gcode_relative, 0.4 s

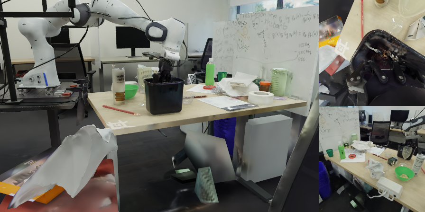R 624 -372 109, -25 5 -97, 68 72 -14, 51. Camera 451 -1581 382, 14 95 -27, 99 -14 0

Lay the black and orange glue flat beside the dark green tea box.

G91 G1 X-5.2 Y3.2 Z-22.5 A0.8 B0.3 C0.2 S50.6
